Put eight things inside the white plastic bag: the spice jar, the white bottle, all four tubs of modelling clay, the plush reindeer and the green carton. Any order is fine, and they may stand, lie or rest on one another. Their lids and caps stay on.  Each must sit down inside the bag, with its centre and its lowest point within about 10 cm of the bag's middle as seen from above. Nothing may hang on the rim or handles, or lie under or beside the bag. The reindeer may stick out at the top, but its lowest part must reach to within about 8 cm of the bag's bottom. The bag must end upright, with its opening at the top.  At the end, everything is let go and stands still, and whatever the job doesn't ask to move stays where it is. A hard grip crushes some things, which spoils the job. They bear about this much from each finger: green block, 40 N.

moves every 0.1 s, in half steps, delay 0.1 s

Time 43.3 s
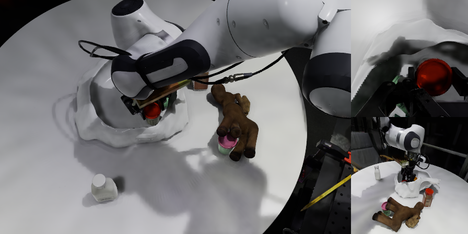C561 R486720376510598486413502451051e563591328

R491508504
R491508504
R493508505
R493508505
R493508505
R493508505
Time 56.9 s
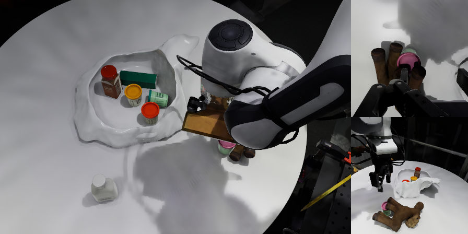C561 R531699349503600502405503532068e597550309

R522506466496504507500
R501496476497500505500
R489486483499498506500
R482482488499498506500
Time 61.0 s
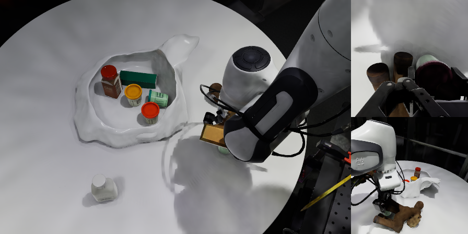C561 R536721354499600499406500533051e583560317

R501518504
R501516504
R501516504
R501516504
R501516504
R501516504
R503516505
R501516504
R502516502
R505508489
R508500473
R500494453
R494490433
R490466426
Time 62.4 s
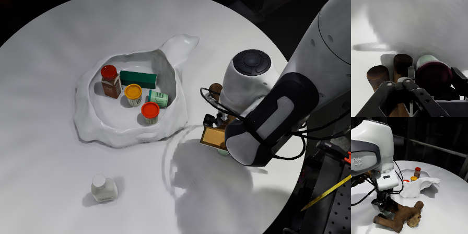C561 R535721350499600501405499532051e583559314

R491442428
R475408464498506500490
R459380493496508499490
R433370524494512499490
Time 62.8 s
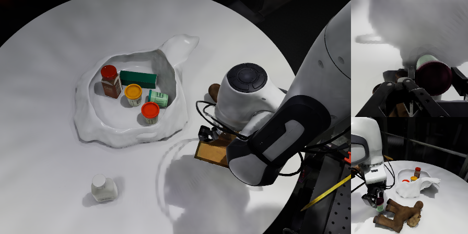C561 R531714343499600502406499533051e585557309

R411372544494518499490
R384386561497522497490
R366400569499524496490
R352420578499524494490
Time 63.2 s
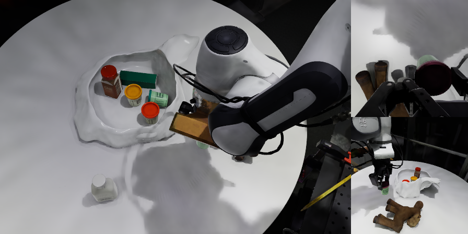C561 R515697350497600499409497541051e590554308

R344438585502524492490
R336466593502526490490
R331488598502526490490
R333524597500528490490
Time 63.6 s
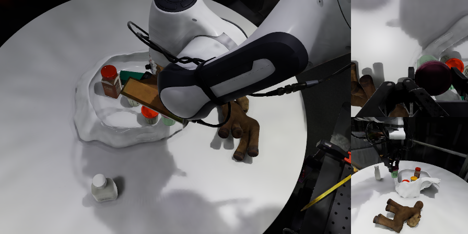C561 R492688362496600500414497551051e581561310

R335554591500526492490
R359590575500524492490
R382616562500522492490
R419622542499516494490
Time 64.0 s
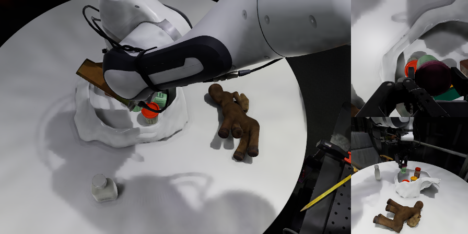C561 R473698373498600501420498560051e566578315

R445618525499512494490
R466594513499508496490
R474572509498506498490
R480544506
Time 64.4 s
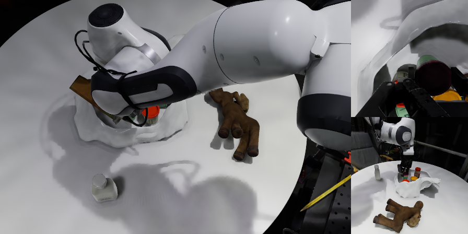C561 R469717375501600500422501562051e558594319

R487522505
R493510503
R498508500
R500508500
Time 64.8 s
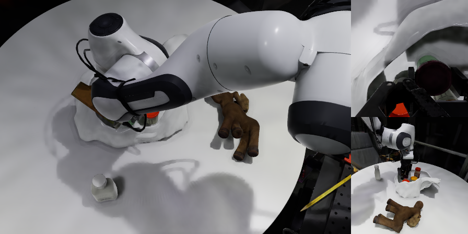C561 R468720375501600500422501562051e557598319

R500508498
R500508498
R500508498
R500506498
R500506498
R500506498
R500506498
R500506498500504500515
R500504498500504500515
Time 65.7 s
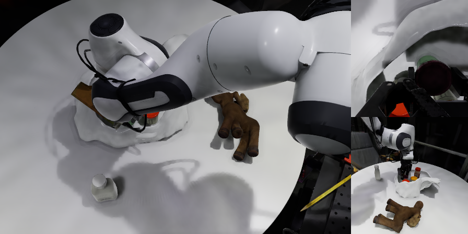C561 R468721375500600500422500562051e557598319

R500502498500504500515
R500498500500504500509
R509464498
R520430494
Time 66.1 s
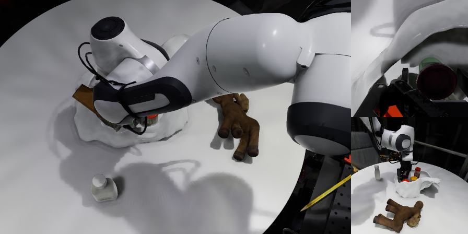C561 R469722375500600500422500563066e557597319

R514390464
R508358434
R501348394
R501354363501502494500
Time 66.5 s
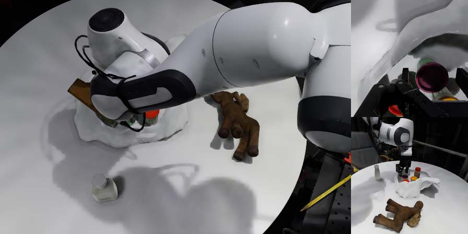C561 R465710369496600500423498563066e559590315

R507372346502502492500
R510388342502502490500
R512404351502502490500
R512414363502502490500
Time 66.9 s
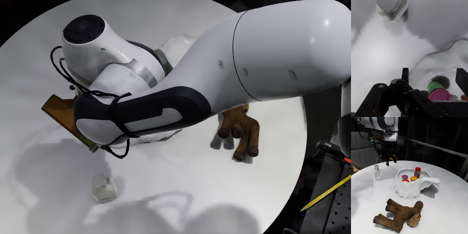C561 R460695343496600499423498563066e563579304

R504428386502502490500
R497438403504502491500
R497458428504502491500
R496474444504502491500
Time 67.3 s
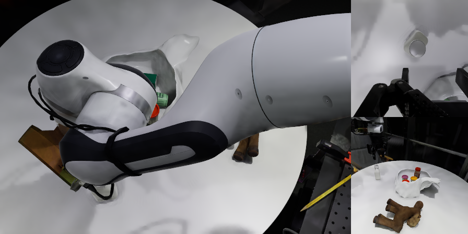C561 R457688324497600498423499563066e565575297

R502480472504502493500
R505482495506502493500
R507482508506502493500
R508482512506502493500
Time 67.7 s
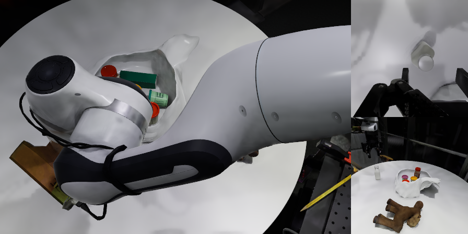C561 R456688319497600498423499563066e566575295

R508482512506502493500
R508482512506502493500
R504484509503502495500
R503488507
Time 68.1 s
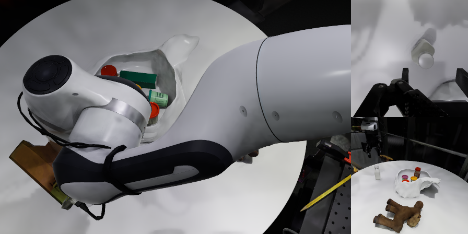C561 R457687320499600500423500564066e566575295

R501492504
hold
hold
hold
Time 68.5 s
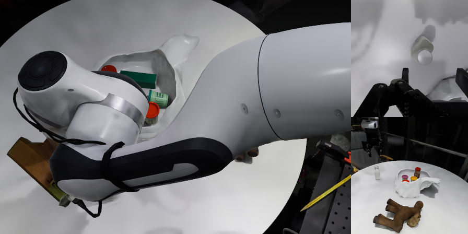C561 R457685321500600500424500564066e566575295

hold
R491536502
R483570504
R481596504
R477610503
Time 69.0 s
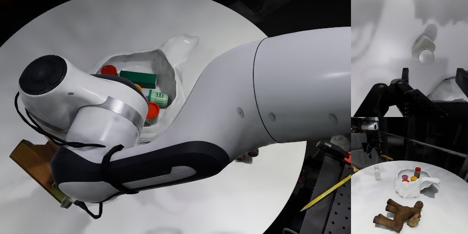C561 R458691322502600501423501564066e564578295

R473602500
R472588496496500507500
R475566494496500507500
R475550494496500509500
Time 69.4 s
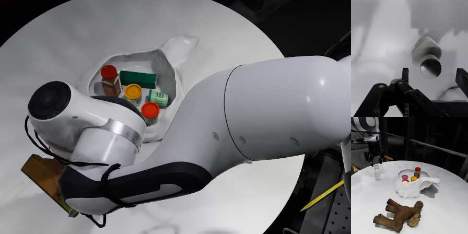C561 R458705322504600503423501564066e560585295

R485530493494500509460
R496514491494500509460
R498506491494500509460
R496504491494500509460
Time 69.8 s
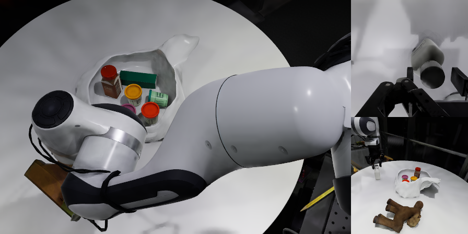C561 R457708322504600503423501564045e558587295

R498502491494500507460
R498502489492500507465
R498502489492500507468
R498502489492500507468
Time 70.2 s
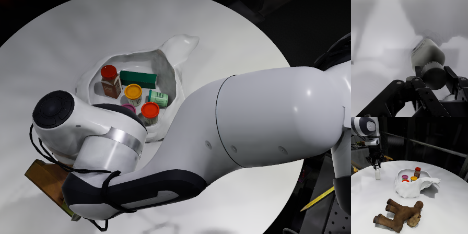C561 R457708322503600503423501564033e558587295

R498502491494500507468
R502502492495500505490
R502502492
R501502494
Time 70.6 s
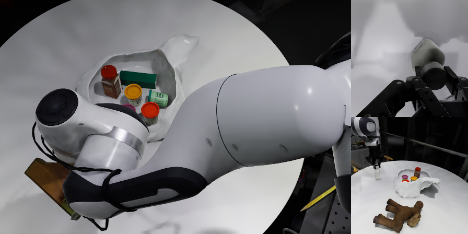C561 R457708322501600501424500565032e559587295

R503502495
R503502495
R503502497
R503502497
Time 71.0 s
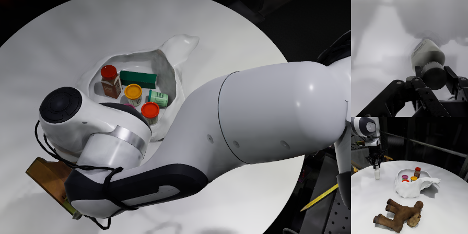C561 R457708321500600500424500564032e559586295

hold
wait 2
R514474503
R523446507500498498490
R513412542500490498490
